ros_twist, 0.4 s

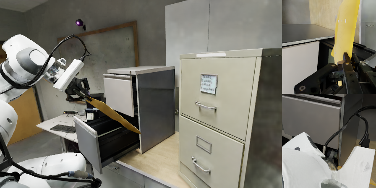R 244 38 588, 67 -15 -73, -73 10 -68, 5. Camera -184 -539 760, 81 53 -24, 54 -84 -5

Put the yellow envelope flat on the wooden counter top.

twist: {linear: {x: -0.010, y: -0.103, z: -0.039}, angular: {x: -0.03, y: -0.04, z: 0.00}}
gripper: {position: 0.000}
